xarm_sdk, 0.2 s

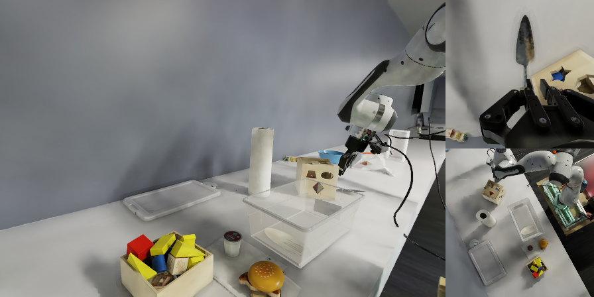R 461 -426 91, 32 3 -95, -1 100 3, 23. Camera 135 594 359, 72 -67 -19, -67 -74 3
arm.set_servo_cartesian([461.3, -425.9, 91.4, 178.1, 18.9, 180.0])
arm.set_gripper_position(221)

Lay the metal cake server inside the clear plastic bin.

arm.set_servo_cartesian([464.2, -438.7, 77.5, 179.8, 19.7, 183.0])
arm.set_gripper_position(214)
